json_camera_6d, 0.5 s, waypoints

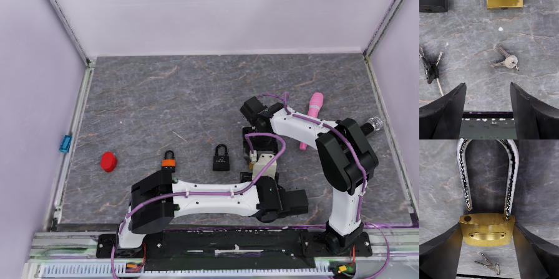R 160 66 1049, -4 38 92, 100 -1 5, 57. L 133 155 910, 1 -23 97, 100 1 0, 50. Camera 979, -3 -47 -88
{"right": {"position": [0.160, 0.066, 1.049], "rotation": [-0.029, -0.923, 0.383, 0.999, -0.013, 0.046], "gripper": 0.057}, "left": {"position": [0.133, 0.155, 0.910], "rotation": [0.006, -0.972, -0.234, 1.000, 0.007, -0.004], "gripper": 0.050}}

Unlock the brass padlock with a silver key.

{"right": {"position": [0.173, 0.066, 1.053], "rotation": [-0.007, -0.923, 0.385, 0.998, -0.032, -0.058], "gripper": 0.041}, "left": {"position": [0.133, 0.155, 0.910], "rotation": [-0.003, -0.974, -0.228, 1.000, -0.003, 0.001], "gripper": 0.050}}
